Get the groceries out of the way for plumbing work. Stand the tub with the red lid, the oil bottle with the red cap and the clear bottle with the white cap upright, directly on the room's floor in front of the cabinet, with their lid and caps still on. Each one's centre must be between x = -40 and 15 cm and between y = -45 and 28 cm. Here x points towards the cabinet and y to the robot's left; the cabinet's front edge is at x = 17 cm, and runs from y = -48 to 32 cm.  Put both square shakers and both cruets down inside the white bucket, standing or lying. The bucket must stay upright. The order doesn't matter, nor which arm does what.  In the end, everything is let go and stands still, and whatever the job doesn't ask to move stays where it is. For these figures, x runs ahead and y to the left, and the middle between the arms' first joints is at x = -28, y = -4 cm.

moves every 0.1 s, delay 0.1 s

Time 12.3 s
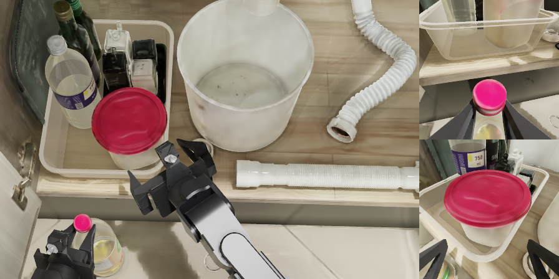C566 R478735347447540574581500558099e561728261 L447756323523534591597499476030e415724206

R500498501
hold
hold
hold
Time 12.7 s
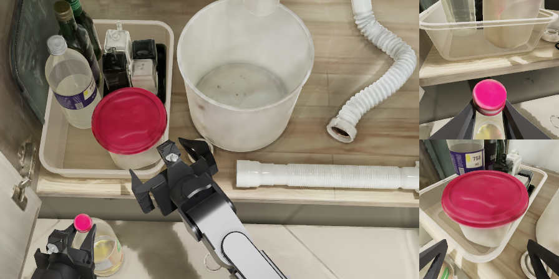C566 R479735348447540574581500558099e561728261 L447756324523534591597500476030e415724207

hold
R494503504 L499500500500500500533
R490507510 L499500500500500500533
R484510518 L499500500500500500529
R476508521 L499500500500500500509
R476504520e481485526 L499489494
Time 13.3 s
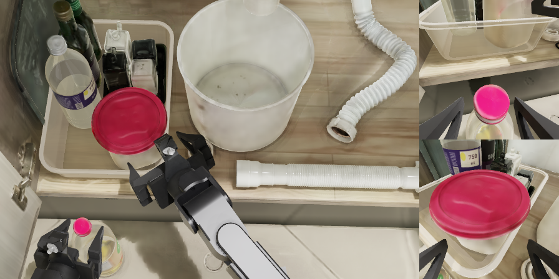C566 R476737353447540575582499558099e559726265 L446756324523534591597500476060e414724206

R480503518e486484525 L497478488
R487504513 L499463491502499500500
R491506509 L499459494501497499500
R492505506 L502456498501497499500
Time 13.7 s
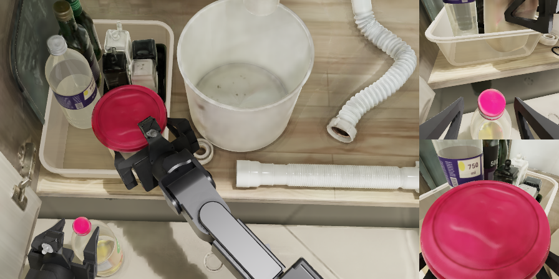C566 R470737360447540575581499558099e555721273 L445749322521536591597501477060e413723205

R494502503 L503456506502495499500
R496501502e501494509 L505458513502494498500
R497500500e503493509 L507458519502494498500
R497499500 L507466515503496498500
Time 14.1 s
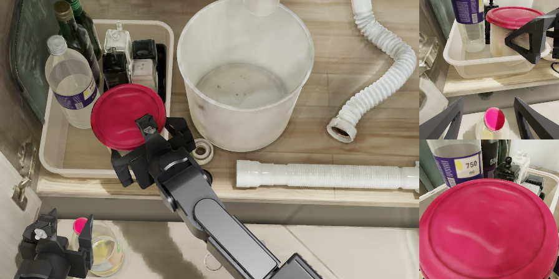C566 R469738361447540575582501558099e554720275 L445736324514539591599501484060e414724207

R499500500500499500475 L507469514503496498500
R499500500500500500475 L505471515500494499500
R499500500500500500476 L508460522502495498500
R499500500499500500476e503495507 L509468515503498498500
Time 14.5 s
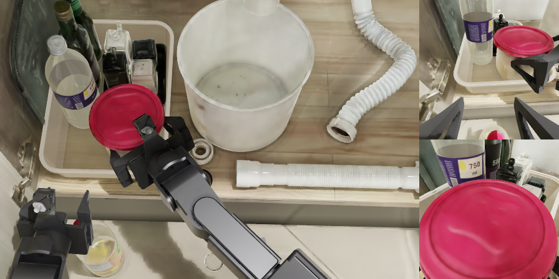C566 R469738361446540574581500559099e555718276 L445726331506540591600502493060e418728215

R500501500499500500476e504494508 L506474514502497499500
L504476518500495499500
L507466527502495497500
L505475518502497498500
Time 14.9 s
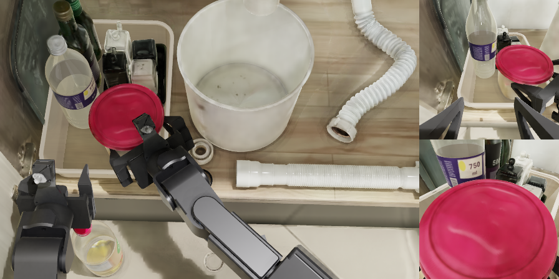C566 R468738361446541574581500559099e555717278 L445716338500540592600502499060e422730227

L503482517501497498500
L501485521498496499500
Re505494508 L502476531500496498500
Re505494508 L503482521501497498500
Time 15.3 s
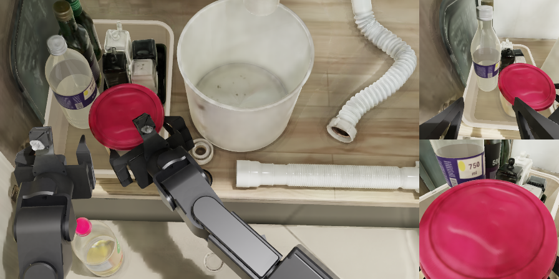C566 R468738361447541574581501558099e555717278 L445707347495540592600502505060e425730239

L502490519500497499500
L502491523498497499500
L501484530499497498500
L501484522500497498500
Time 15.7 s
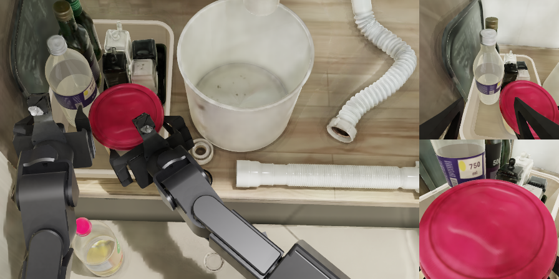C566 R468738361446541574581500559099e556716280 L444701356490540591600501510060e428728251

L502496517
Re503495506 L503501517
Re504494507 L502500518
L502498515
